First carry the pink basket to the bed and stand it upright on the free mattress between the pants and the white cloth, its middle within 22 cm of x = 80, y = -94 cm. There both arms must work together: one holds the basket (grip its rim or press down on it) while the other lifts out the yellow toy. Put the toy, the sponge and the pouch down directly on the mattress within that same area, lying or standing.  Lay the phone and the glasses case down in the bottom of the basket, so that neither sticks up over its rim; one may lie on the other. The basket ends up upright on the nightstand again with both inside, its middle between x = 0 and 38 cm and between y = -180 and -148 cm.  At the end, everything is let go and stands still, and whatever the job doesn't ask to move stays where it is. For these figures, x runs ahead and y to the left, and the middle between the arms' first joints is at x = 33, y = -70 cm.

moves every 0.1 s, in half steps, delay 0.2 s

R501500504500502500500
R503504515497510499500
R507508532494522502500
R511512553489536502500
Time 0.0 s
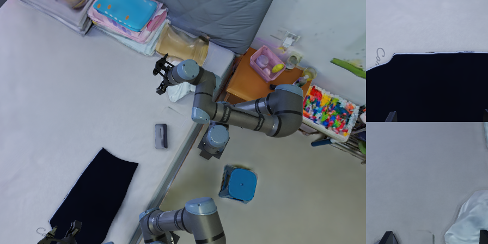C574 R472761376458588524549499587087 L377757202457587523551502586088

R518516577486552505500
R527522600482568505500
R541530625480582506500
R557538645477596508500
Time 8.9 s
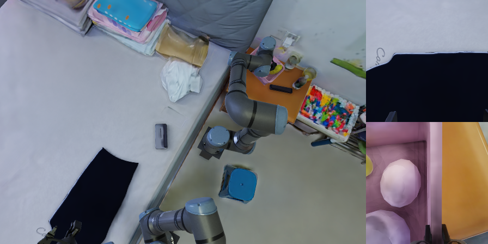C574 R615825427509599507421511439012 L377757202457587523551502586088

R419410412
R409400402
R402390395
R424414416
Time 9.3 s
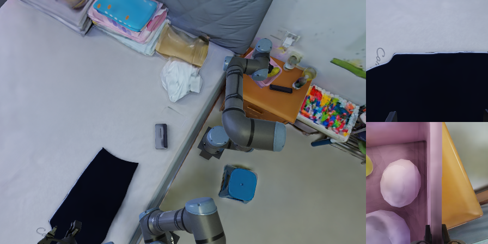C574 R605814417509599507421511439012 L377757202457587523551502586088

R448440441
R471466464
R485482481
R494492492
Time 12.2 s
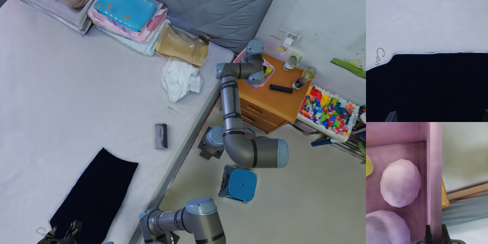C574 R589802408509599508428512431012 L377757202457587523551502586088

R312512586496390501490
R285514582496380501490
R261516575494370499490
R237520562494362499490
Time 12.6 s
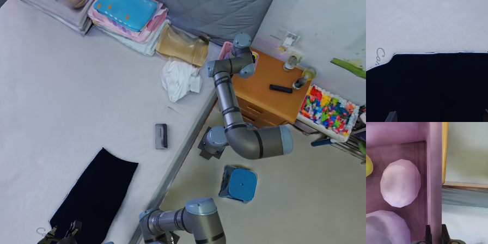C574 R570803419505600508463510408012 L377757202457587523551502586088

R293516541496394501490
R278518525496388501490
R262520509496382501490
R230524490497368499490
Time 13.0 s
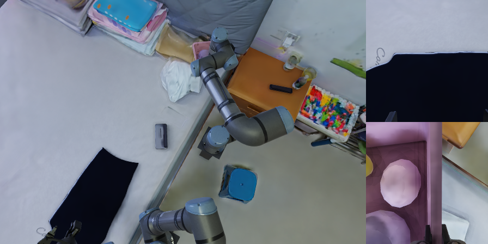C574 R544804426501600508509508401012 L377757202457587523551502586088

R282520485498394501490
R267522467498386501490
R256524446498380501490
R306520453498404501490
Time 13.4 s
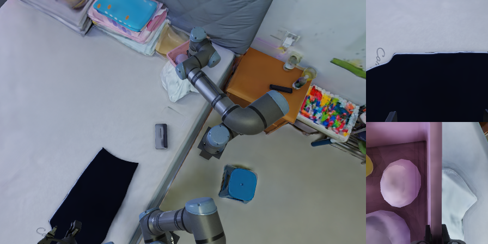C574 R513807427497600506559506420012 L377757202457587523551502586088

R284522431498392501490
R274526409499386503490
R253530382499372503490
R305526398499398503490
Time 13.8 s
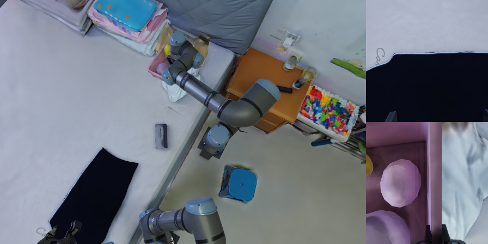C574 R490809422495600503586506449012 L377757202457587523551502586088

R304526379499394503490
R310528365499394503490
R305530344499388503490
R310532329498386504490
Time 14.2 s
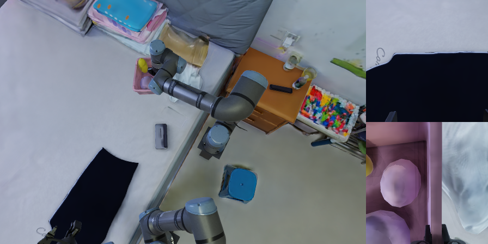C574 R461813408493600500600507499012 L377757202457587523551502586088

R323532325498390504490
R345530327498398504490
R368528341498410504490
R393524360499424503490
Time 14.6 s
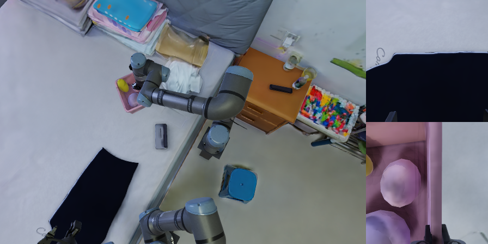C574 R438816389493600496589508544012 L377757202457587523551502586088

R418520386499440503490
R443516416499456503490
R464510447498472501490
R480506470500484500490
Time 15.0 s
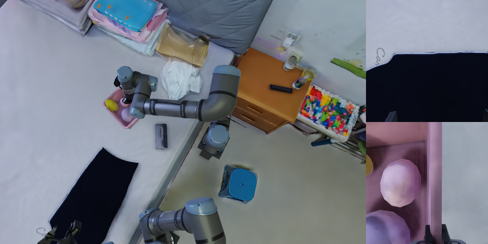C574 R424819371493600493570510571012 L377757202457587523551502586088

R490504485500492500490
R496502493
R498502497
hold
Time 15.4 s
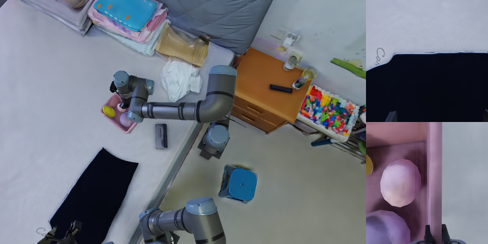C574 R421820366494599492563510577012 L377757202457587523551502586088

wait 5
R497528502
R494592502
R498652501
R504666499
R507634500
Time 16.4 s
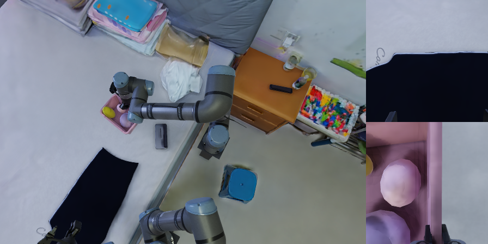C574 R420824366494599492563510577012 L377757202457587523551502586088

R507588500
R506550498
R504524499
R503512501
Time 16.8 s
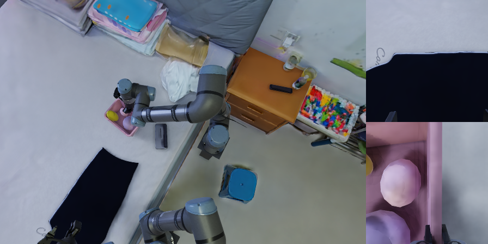C574 R420840366494599492563510577012 L377757202457587523551502586088

R503506501
R503504501
hold
hold
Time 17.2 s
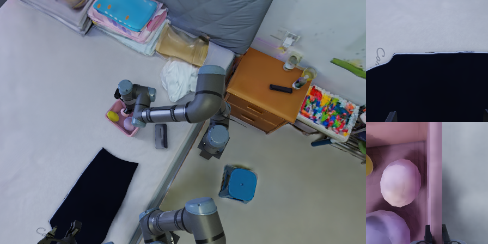C574 R420843366494599492563510577012 L377757202457587523551502586088

hold
R500500500
R500502500
R500504500
R500506500
R499508498
R499508498
R499508498
R499506498
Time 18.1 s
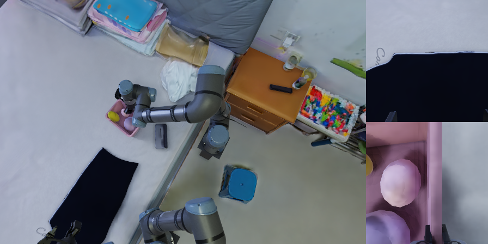C574 R421844366494599492563510577012 L377757202457587523551502586088

R500506500
R500506500
R500508500
R499508498
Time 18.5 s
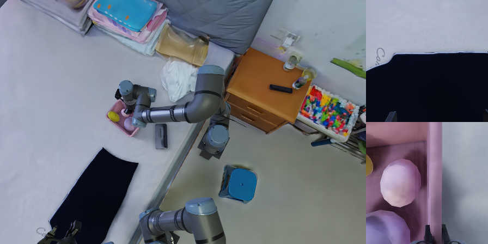C574 R421844366494599492563510577012 L377757202457587523551502586088

R499508498
R500510500
R500510500
R500510500
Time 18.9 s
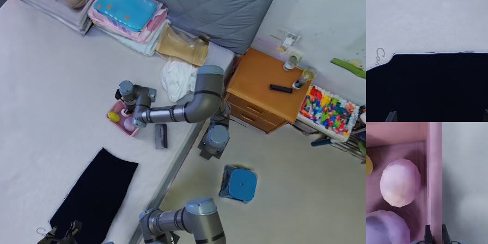C574 R421845366493599492563510577012 L377757202457587523551502586088

R500510500
R500500500
hold
R502498499
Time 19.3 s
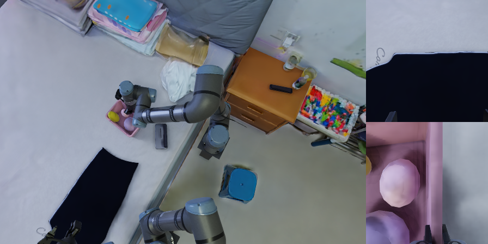C574 R420846366493599492563510577012 L377757202457587523551502586088

R502496499
R502496499
L495498503500502500500
L486494515499510498500
L469488533496522498500
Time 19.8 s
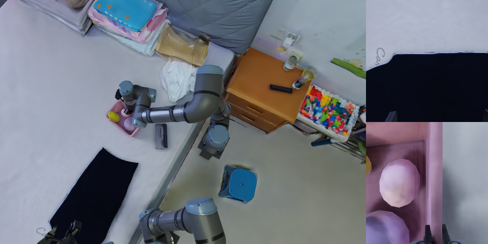C574 R421846366494599492563510577012 L377757202457587523551502586088

L449482556495536496500
L427482585492550496500
L406484622489564495500
L391494661488576493500
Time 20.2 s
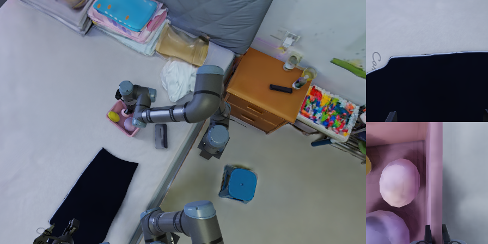C574 R421845366494599492563510577012 L374756206460588525557502582088

L380512704486588493500
L380534750486596493500
L410534706488576496500
L422558741488582496500
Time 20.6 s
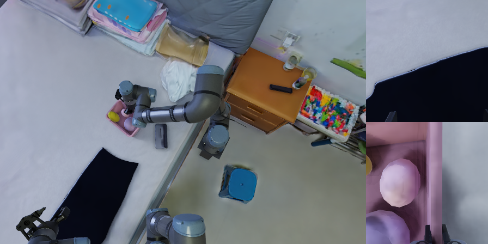C574 R421845366494599492563510577012 L362755223471590532579504561088

L440584779488586496500
L457572729491570497500
L477600774489578498500
L492580706492558498500
